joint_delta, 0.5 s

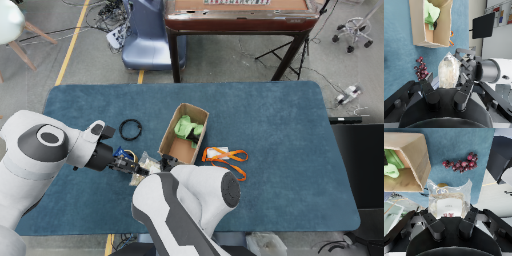R joints 26 -11 20 -151 87 157 27, 348 112 224, 17 64 -75, -97 24 -1, 74. L joints 54 -21 -42 -146 -53 93 8, 356 146 264, -19 -72 -66, -17 -64 75, 75. Camera 250 -20 880, 39 1 -92, 3 -100 0

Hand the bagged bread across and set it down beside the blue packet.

R500500500500500500500499 L487498486480476524500501
